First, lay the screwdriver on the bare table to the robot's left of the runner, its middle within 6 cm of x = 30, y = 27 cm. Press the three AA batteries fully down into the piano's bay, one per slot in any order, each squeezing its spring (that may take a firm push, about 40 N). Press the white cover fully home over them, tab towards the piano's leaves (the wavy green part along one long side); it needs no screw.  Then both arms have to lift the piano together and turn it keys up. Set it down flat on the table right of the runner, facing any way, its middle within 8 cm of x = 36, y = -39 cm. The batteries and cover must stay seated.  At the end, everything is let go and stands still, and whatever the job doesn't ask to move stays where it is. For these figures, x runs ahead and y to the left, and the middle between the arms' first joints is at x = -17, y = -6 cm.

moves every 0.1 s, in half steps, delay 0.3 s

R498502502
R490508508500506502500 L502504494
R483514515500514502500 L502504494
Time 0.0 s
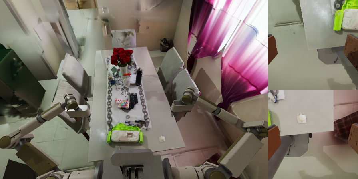C550 R580733379500600499600500505084 L398733368501600499600499503084

R477522523500520502500 L500502496
R469530531500524504500 L500502496
R462536534500528504500 L500502496
R456544538500534504500
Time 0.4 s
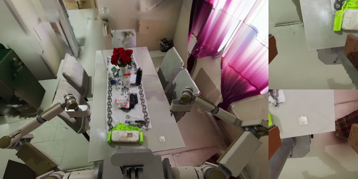C550 R579734381500600499600500500084 L398733368501600499600499503084

R452552540498538506500
R446558542498540506500
R442564541498542506500
R436572541496544506500
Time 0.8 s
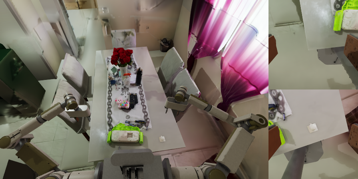C550 R571743390497600500596503474084 L398733368501600499600499503084

R434578537496546506500
R430582535496546506500
R429584531496546506500
R427586525496546508500
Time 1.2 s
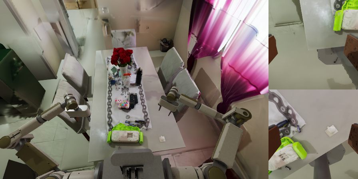C550 R558756400493600500582506443084 L398733368501600499600499503084

R427588519494546508500
R427590513494544506500
R428586507494544506500
R428584501492542508500
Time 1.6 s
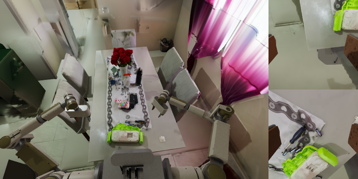C550 R544774408489599501555507417084 L398733368501600499600499503084

R432580497494538508500
R438572493494534506500
R442566491494530506500
R446558490494528506500
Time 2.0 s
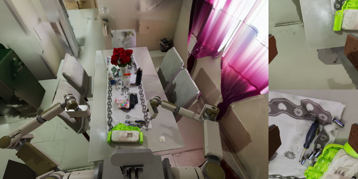C550 R531790410485599501527505404084 L398733368501600499600499503084

R455548488494524506500
R463538488496518504500
R474528491498512502500
R484516495498508502500
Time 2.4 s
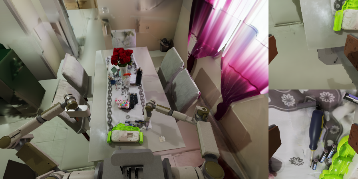C550 R518805409482598501501501400084 L398733368501600499600499503084

R492506496
R496500498
hold
hold
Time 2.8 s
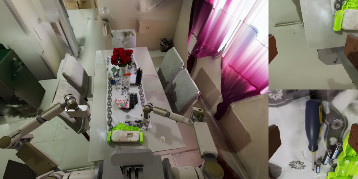C550 R513810408481598501492500400084 L398733368501600499600499503084

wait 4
R492510502500500502467
R484518503500500502467
R482520503500500500487
R480520503
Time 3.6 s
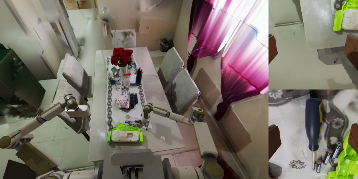C550 R513811408480598501492500400074 L398733368501600499600499503084

R478522501
R486514499
R494516498
R500524500
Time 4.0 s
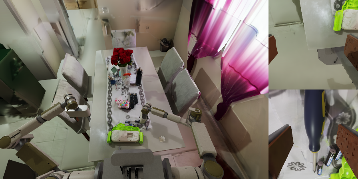C550 R509814409480598501491499400053 L398733368501600499600499503084

R500524498
R500520498
R500520500
R500516500
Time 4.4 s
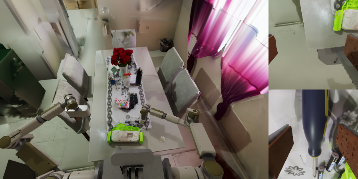C550 R508819409480598501491499400053 L398733368501600499600499503084

R500512498
R500506498500500500460
R500502500500500500460
R500500500500498500480
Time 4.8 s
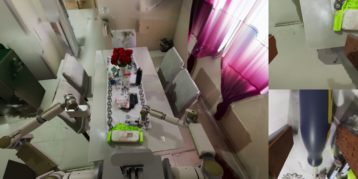C550 R508823409480598501491499400053 L398733368501600499600499503084

R500500500500500500486
R500500500500500500486
R500500500500500500486
R500480500
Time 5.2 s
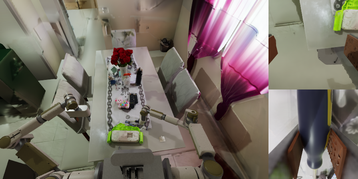C550 R508823409480598502492500400026 L398733368501600499600499503084

R500460500
R500444502
R502434502
R500458504
R500488504
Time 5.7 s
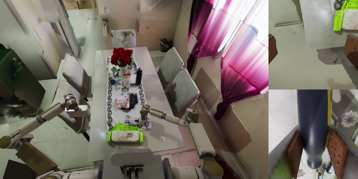C550 R507818409480598502492500400026 L398733368501600499600499503084

hold
hold
R498496498500496500490
R492488496500486498490
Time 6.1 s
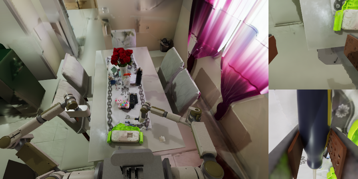C550 R507811409480598502492500400026 L398733368501600499600499503084

R486480491500474498490
R481470485500464498490
R479462481500456498490
R477458479502450500490
R477456477500448502490
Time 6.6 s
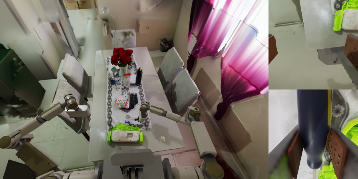C550 R506808407481598499507500400026 L398733368501600499600499503084

R477456477500450502490
R477458477500454502490
R481464479500458500490
R487472485500470500490
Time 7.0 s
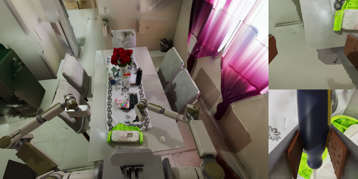C550 R502800403483598492540500408026 L398733368501600499600499503084

R490484490500482502490
R496494496500494502490
hold
hold
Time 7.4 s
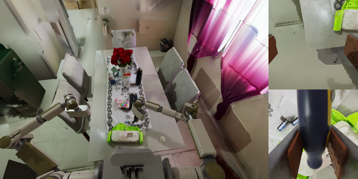C550 R498793398486598487567500425026 L398733368501600499600499503084

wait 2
L508506508502502500500
L527526531506510502500
L553554557510520502500
L583576572514528503500
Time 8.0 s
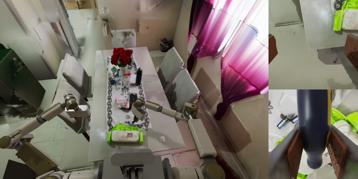C550 R498792398485598486568500427026 L398733368501600500600499503084

L613596577518536503500
L649612573520546499500
L676614556520552495500
L693612533518554491500
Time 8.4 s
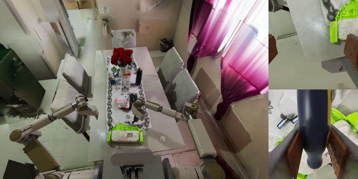C550 R498792398485598486568500427026 L412746381500600509599501486084

L702600509519552487500
L699586485517548485500
L680564468515542485500
L636540466511532486500
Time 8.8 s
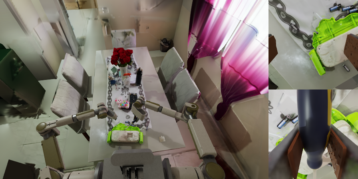C550 R498792398485598486568500427026 L450769393512596524587502450084

L583522474506518490500
L531510487502506496500
L504502496
hold
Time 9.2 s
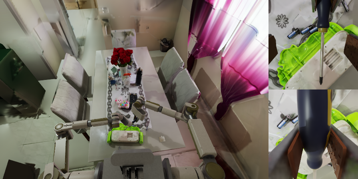C550 R498792398485598486568500427026 L483780388529592528569500428084

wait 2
L510520506
L525560515
L528570511
L514538501
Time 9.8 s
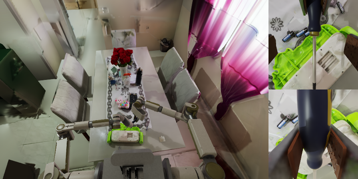C550 R498792398485598486568500426026 L485782388530591528569500427084

L504508498
hold
hold
hold
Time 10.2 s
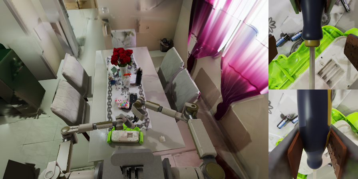C550 R498792398485598486568500426026 L489792390530591528569500427084

L500500500500500500460
L500500500500500500460
L500500500500500500460
L500500500500500500460
L500500500500500500475
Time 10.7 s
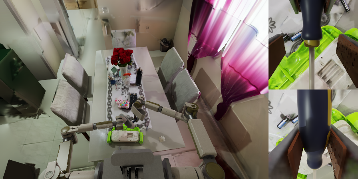C550 R498792398485598486568500426026 L489792390530591528569500427056

L500500500500500500486
L500500500500500500486
L500500500500500500486
hold
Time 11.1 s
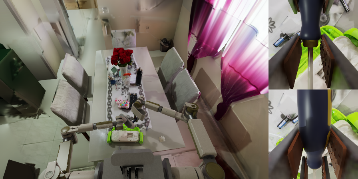C550 R498792398485598487568500426026 L489792389530591527569499427022

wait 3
R500500500500500500519
R500500502500500500519
R500500500500500500508
hold
hold
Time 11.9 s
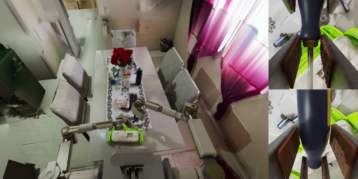C550 R498792398485598486568500426041 L489792389530591527569499427022

hold
R502480504500500500510
R506460506500500500510
R510440510500500500509
R511426513500500500506
R508452510
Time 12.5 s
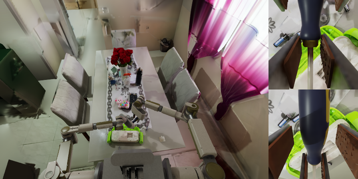C550 R498789398485598486568500426053 L489792389530591527569499427022

R502488504
hold
hold
hold
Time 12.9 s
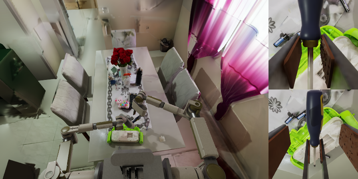C550 R500778400485598486568500426060 L489792389530591527569499427022

L488504503500496500490
L451518512498484500490
L405534522496468500490
L363548526496454500490
L329558522496444500490
L309560509498440502490
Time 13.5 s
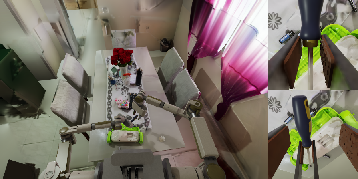C550 R500778400485598486568500426060 L485793391529591529572499431022

L300558497498438502490
L300552485500440502490
L317540474502446504490
L345530469502454504490
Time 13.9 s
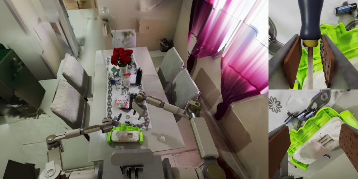C550 R500778400485598486568500426060 L446805396514592537596498470022

L383518471502466502490
L429510481502480502490
L470504493500494502490
L496502498
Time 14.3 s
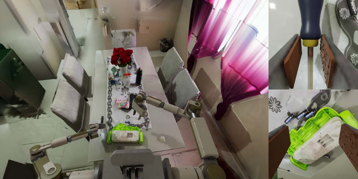C550 R500778400485598486568500426060 L413813391499591541600499505022

hold
hold
hold
L500518500
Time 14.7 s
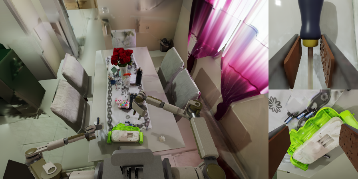C550 R500778400485598486568500426060 L404814388494591540599500514022

L500552500
L500558498
L500530496
L500508498
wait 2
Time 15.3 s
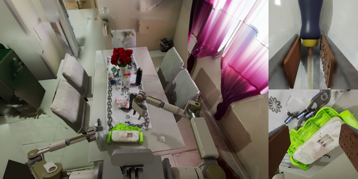C550 R500778400485598486568500426060 L403822388494591540599500513022

hold
L500500500500498500524
L500500500500498500524
L500500500500500500510
hold
